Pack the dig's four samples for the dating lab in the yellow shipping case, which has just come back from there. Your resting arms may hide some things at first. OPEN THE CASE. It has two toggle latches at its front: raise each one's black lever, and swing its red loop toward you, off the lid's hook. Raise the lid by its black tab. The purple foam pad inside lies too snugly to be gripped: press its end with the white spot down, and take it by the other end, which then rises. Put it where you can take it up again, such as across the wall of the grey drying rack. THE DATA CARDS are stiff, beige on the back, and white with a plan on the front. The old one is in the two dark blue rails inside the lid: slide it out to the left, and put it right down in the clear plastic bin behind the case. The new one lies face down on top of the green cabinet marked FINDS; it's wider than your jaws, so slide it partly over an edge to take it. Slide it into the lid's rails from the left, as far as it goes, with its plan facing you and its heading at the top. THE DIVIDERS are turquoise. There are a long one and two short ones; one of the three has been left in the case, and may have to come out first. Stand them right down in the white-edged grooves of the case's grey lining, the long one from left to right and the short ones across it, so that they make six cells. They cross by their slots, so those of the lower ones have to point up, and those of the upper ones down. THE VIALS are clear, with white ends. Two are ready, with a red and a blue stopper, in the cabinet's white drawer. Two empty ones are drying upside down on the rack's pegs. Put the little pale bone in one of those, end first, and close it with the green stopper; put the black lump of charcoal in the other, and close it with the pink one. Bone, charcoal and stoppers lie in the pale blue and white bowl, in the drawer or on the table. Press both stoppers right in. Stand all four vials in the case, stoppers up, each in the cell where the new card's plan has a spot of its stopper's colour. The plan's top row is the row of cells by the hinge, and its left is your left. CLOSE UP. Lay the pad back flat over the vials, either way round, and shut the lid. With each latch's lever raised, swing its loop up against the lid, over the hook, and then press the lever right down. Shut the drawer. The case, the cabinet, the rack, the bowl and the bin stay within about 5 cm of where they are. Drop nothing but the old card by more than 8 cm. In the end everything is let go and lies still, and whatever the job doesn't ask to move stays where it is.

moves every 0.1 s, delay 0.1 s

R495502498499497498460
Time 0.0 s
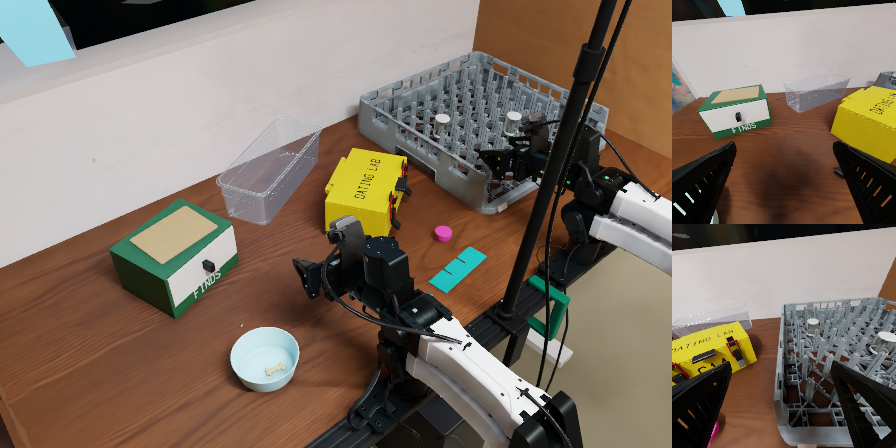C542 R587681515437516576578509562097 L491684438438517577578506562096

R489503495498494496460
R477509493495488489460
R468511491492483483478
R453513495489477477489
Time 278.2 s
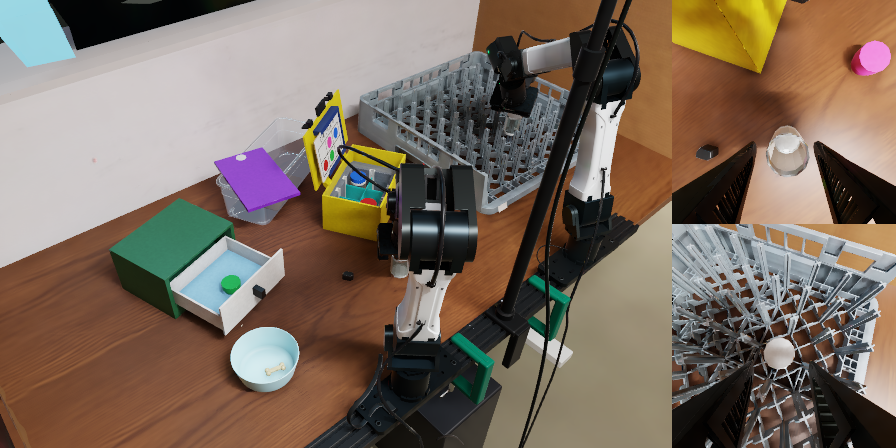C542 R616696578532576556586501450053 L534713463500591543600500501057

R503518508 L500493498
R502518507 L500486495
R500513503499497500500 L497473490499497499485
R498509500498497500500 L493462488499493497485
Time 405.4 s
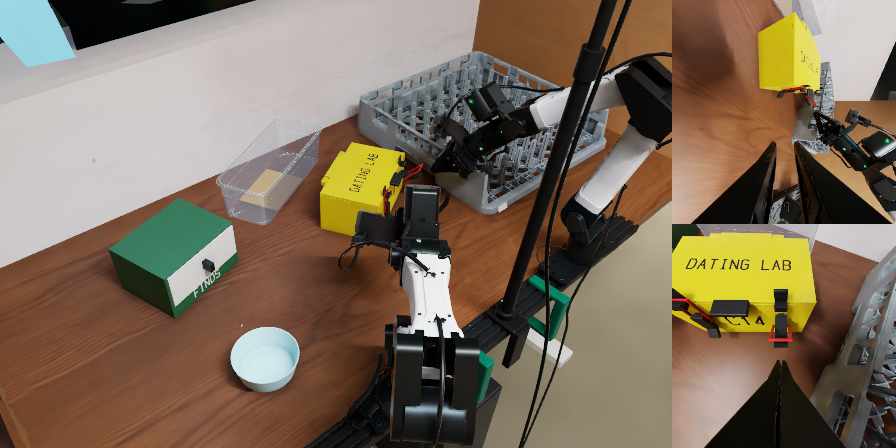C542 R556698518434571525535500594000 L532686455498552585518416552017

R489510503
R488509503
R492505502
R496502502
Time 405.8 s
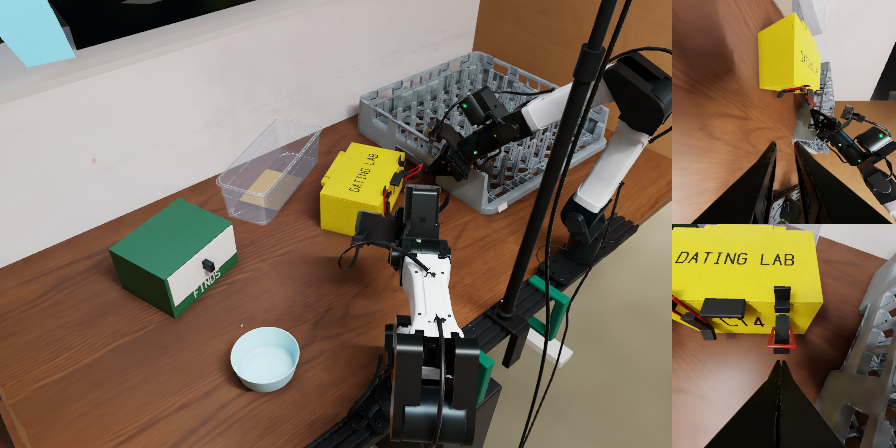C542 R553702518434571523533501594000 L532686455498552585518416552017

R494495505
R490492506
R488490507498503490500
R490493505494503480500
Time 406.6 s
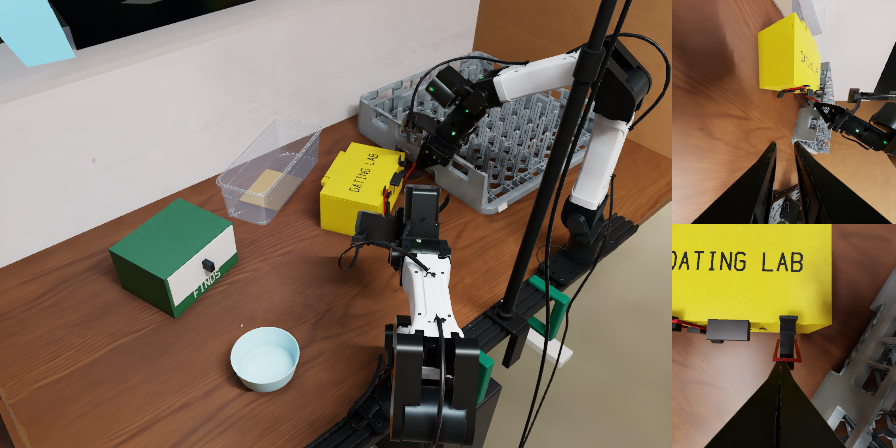C542 R546697520458590511532503595000 L532686455498552585518416552017

R485498511499503482500
R486500511500503485500
R492502509501503490500
R497503507502503495500
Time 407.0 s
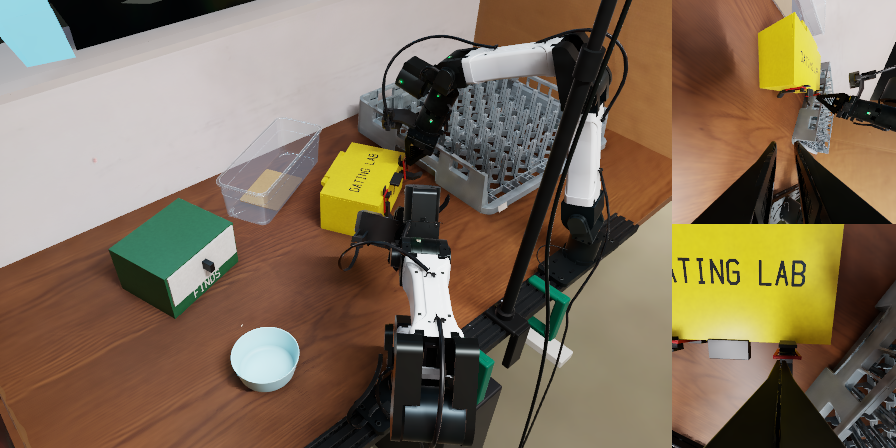C542 R541696522473596506532503595000 L532686455498552585518416552017

R504504502504503501500
R508504500505503506500
R519506495508503516500
R528508490510502523500
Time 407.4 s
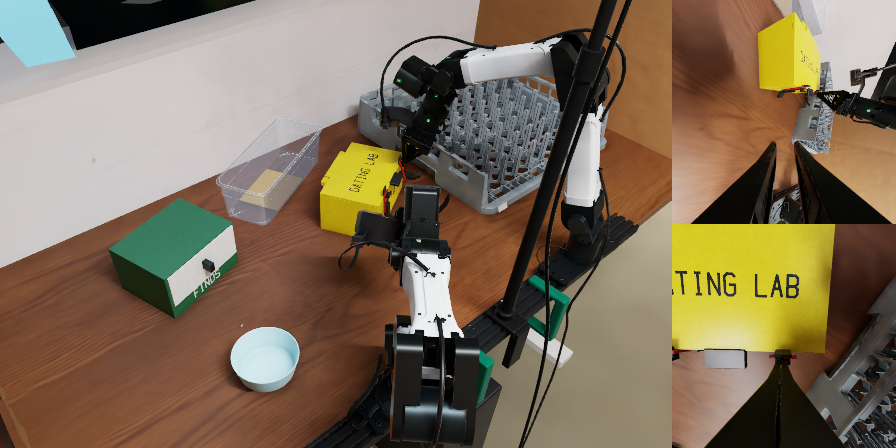C542 R540695523463592514533499594000 L532686455498552585518416552017

R531509488507502520500
R526507487503501514500
R514505490500499508500
R509505492499499503500
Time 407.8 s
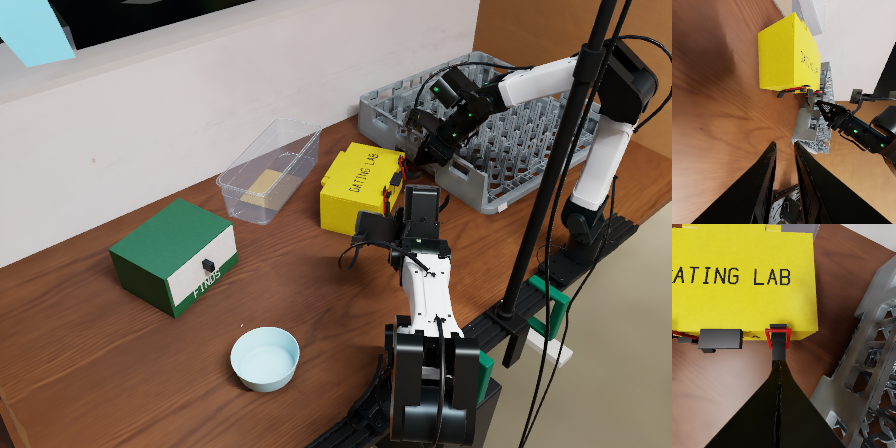C542 R547697521446582521535499594000 L532686455498552585518416552017

R506504495
R505503496
R506503496
R506503496
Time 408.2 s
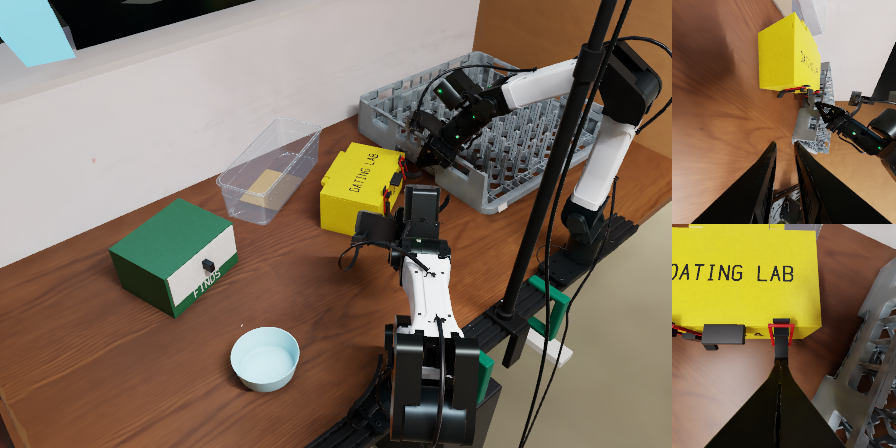C542 R548697520446581520535500594000 L532686455498552585518416552017

R505502497
R502500499
hold
hold
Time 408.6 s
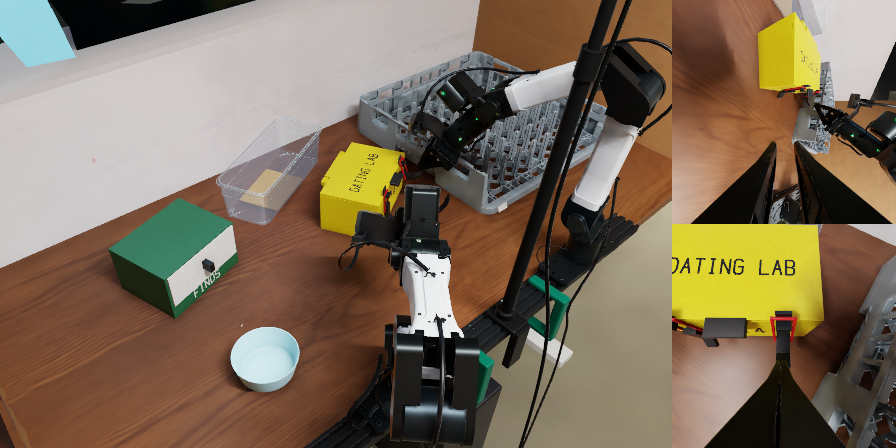C542 R549698520445581520535500594000 L532686455498552585518416552017

hold
R500506501499500499500
R499511501498500498500
R499516501498500497500
R499522500496500496500
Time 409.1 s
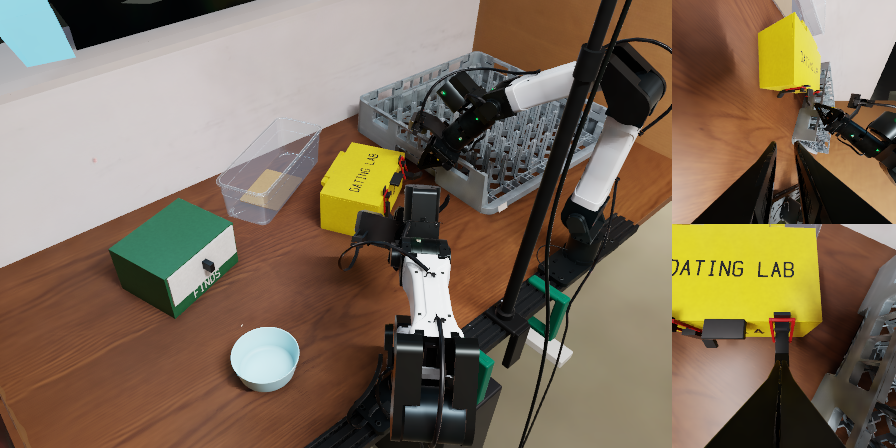C542 R548698520445581521535499594000 L532686455498552585518416552017

R499526500496500495500
R499527499496500495500
R498526499496500495500
R499528498495500494500
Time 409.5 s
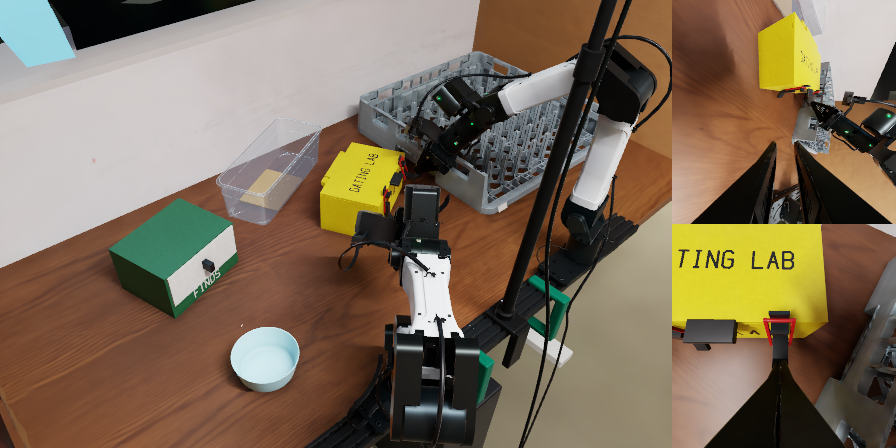C542 R547702521446582520535500594000 L532686455498552585518416552017

R498528498496499495500
R495526499497499496500
R493524500498499497500
R492525499498499497500
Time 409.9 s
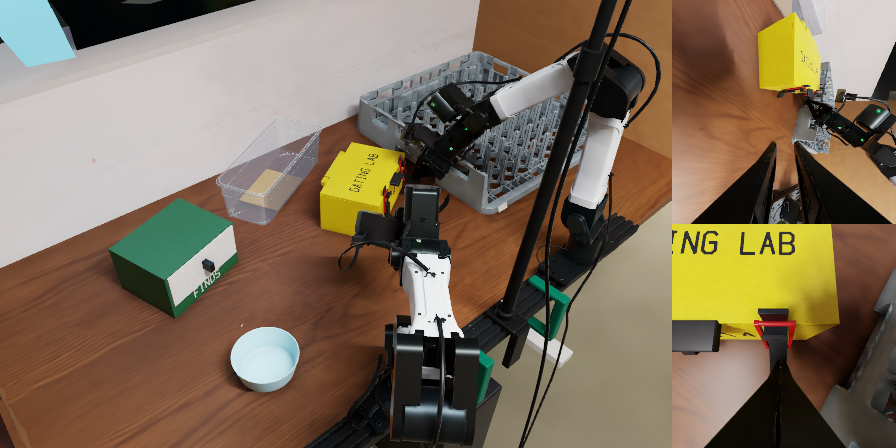C542 R545707523447582519535501594000 L532686455498552585518416552017

R490522500499498498500
R489518500500498499500
R491514499
R494511497
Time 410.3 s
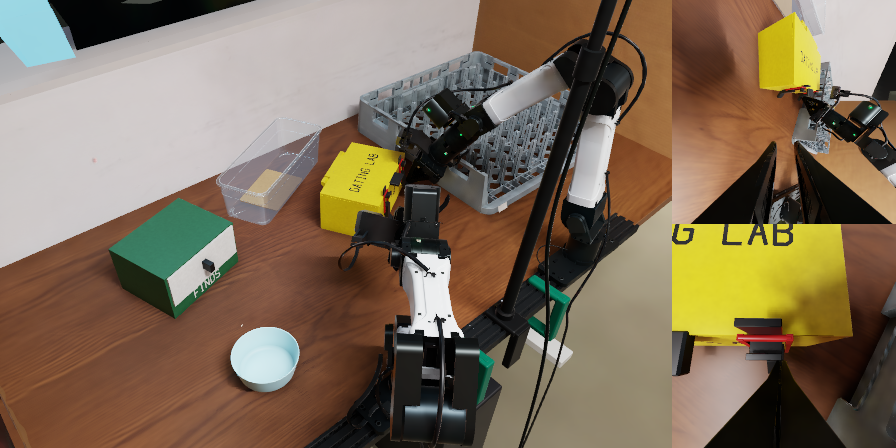C542 R543710524446582519534501594000 L532686455498552585518416552017

R496509496
R496509496
R495509496
R496509496
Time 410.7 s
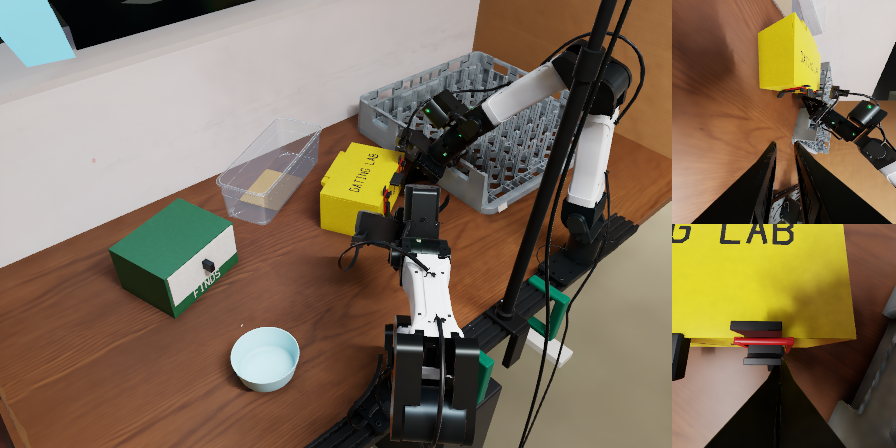C542 R543711524446582519534501594000 L532686455498552585518416552017

R496507497
R498502500
R498502500
R498502500
R502496498501501500500 L500500500500500500532
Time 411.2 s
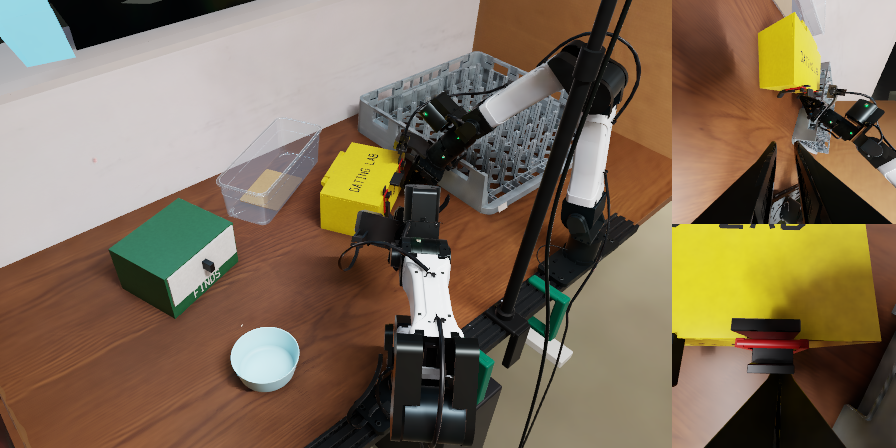C542 R542712523446582518533501594000 L532686455498552585518416552017

R506492496 L500500501500500500532
R514482493501503502500 L500500500500500500516
R521473489502504503500
R527461486503504506500
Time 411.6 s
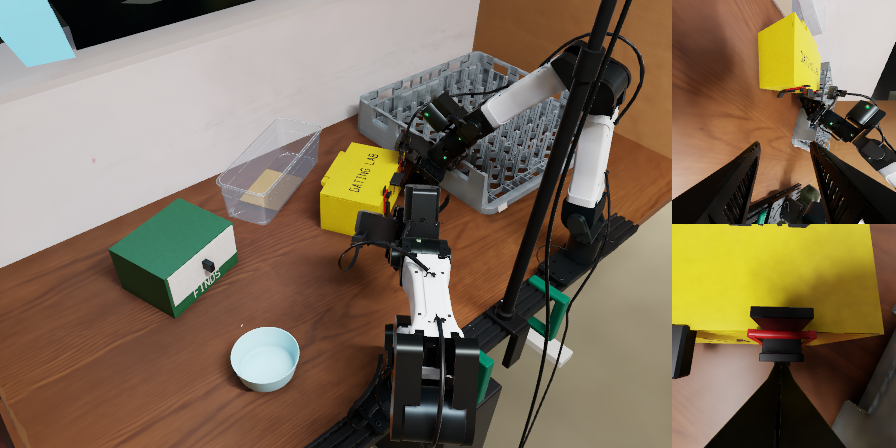C542 R545710521446582519533500594000 L532686455498552585518416552049

R529456486504504508500
R530458483503504509540
R529460481502503510540
R526464479501503511533
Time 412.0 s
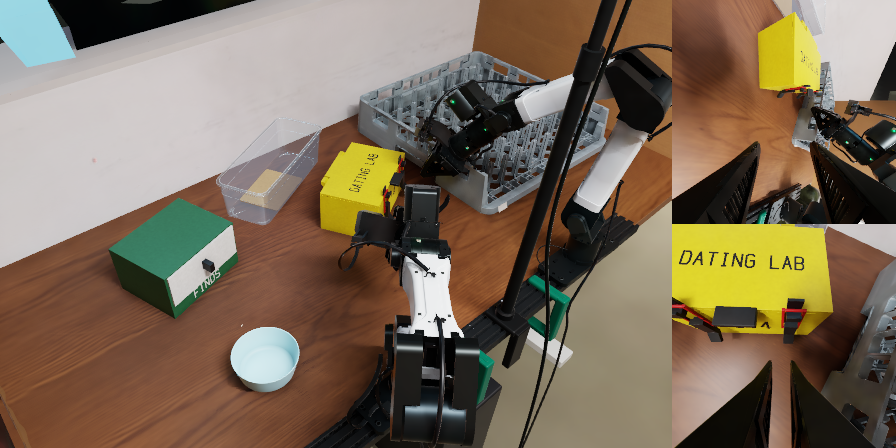C542 R551697516440576523533497594028 L532686455498552585518416552049

R523467478501503511511
R518476481500502509506
R514483484499502507500
R510494489497502503500
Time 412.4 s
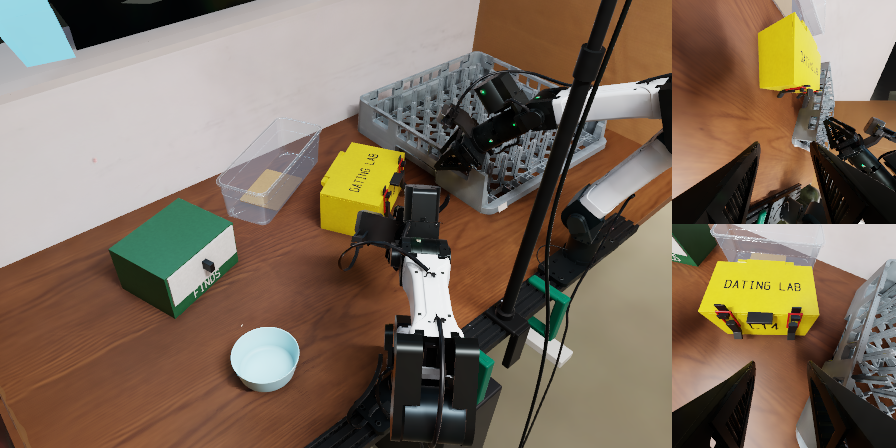C542 R558685510431567528535496594050 L532686455498552585518416552049

R507500492496502501500
R506502495497502501500
R505502496497501501500
R505502496497501500500
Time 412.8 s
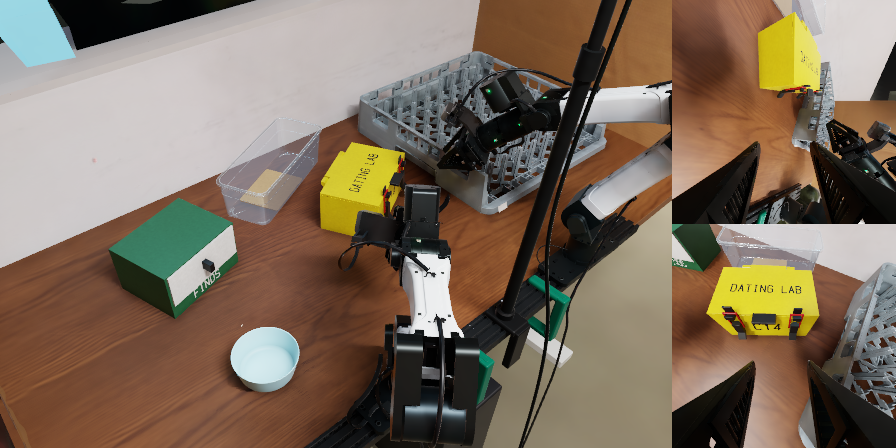C542 R558685509431567528535497594050 L532686455498552585518416552049

R505501496
R504501497
R503500499
R502501499
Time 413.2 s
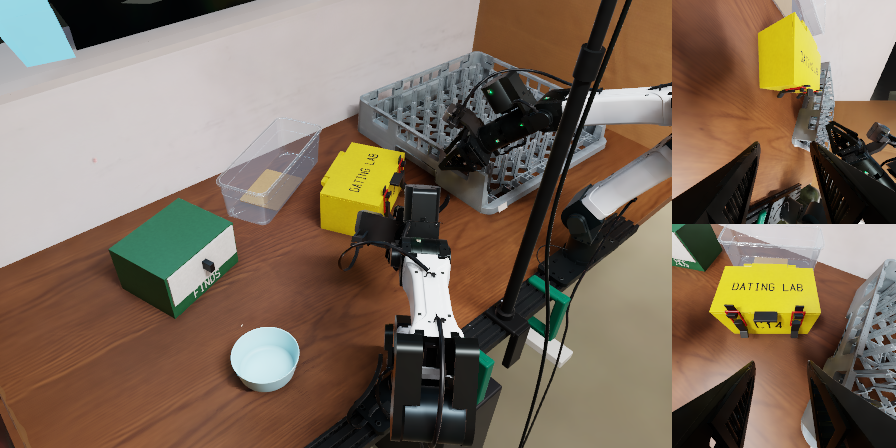C542 R559685508431567527535499594050 L532686455498552585518416552049

hold
hold
hold
hold
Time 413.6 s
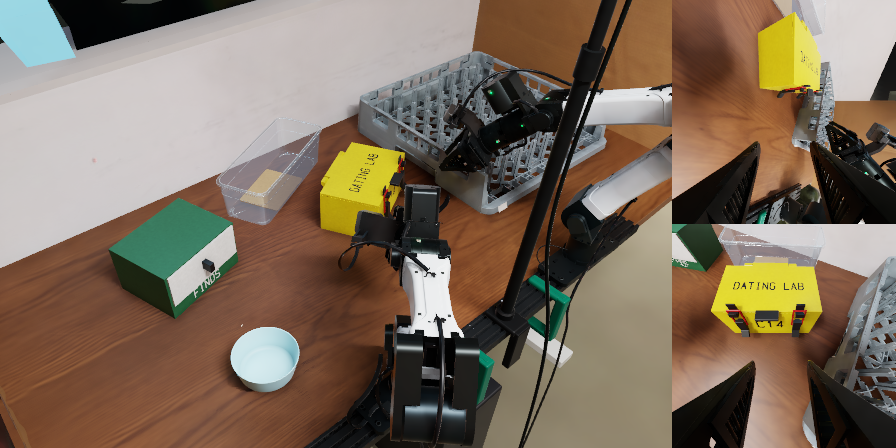C542 R559685507431567526535500593050 L532686455498552585518416552049

hold
hold
hold
hold
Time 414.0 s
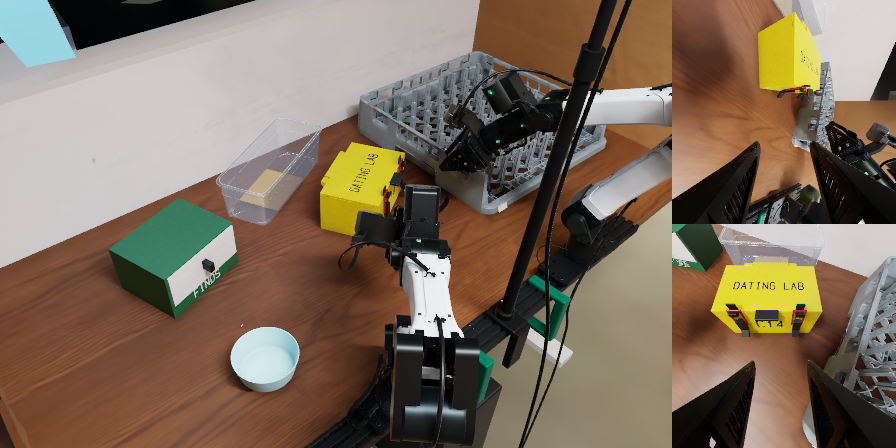C542 R559685507431567526535500593050 L532686455498552585518416552049

hold
hold
hold
hold
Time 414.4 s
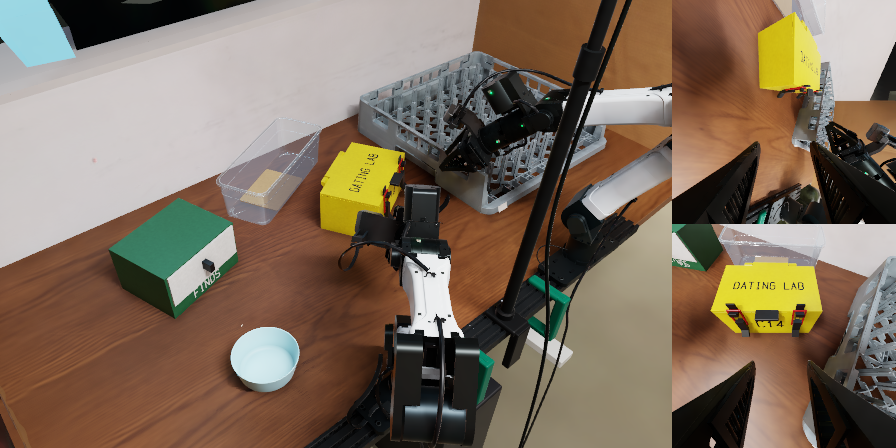C542 R559685507431567526535500593050 L532686455498552585518416552049

hold
hold
hold
hold
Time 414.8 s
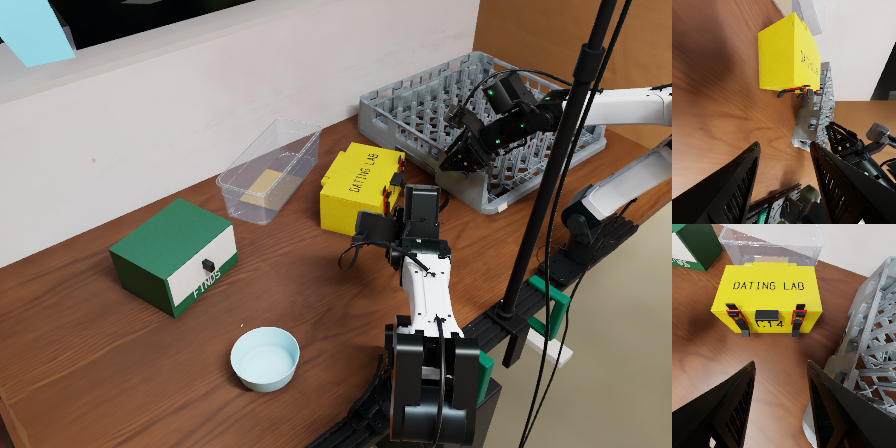C542 R559685507431567526535500593050 L532686455498552585518416552049

done
